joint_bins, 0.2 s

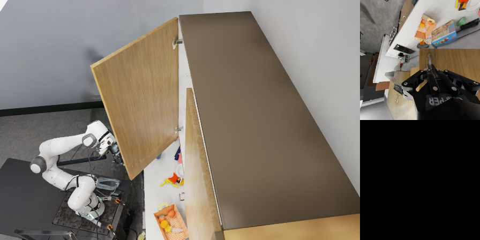R joints -11 -70 32 -136 -6 115 44, 326 126 589, 71 -42 -56, 50 86 -2, 9. Camera 791 -570 1994, -12 62 -78, 98 19 0

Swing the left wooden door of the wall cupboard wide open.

127 125 138 139 131 108 139 1
